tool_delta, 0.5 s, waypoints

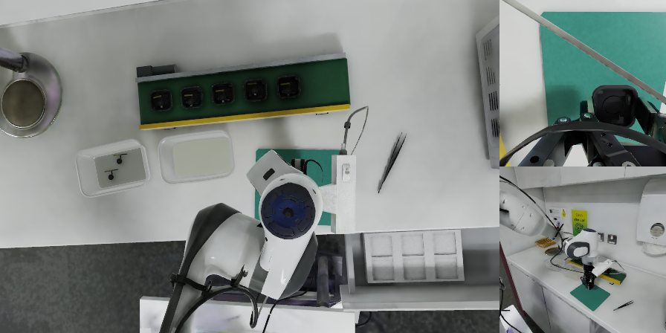R -39 845 -60, 0 100 1, -2 1 -100, 47. Camera 917, -17 99 -1, 99 17 0

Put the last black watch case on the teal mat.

R493502549498500489459
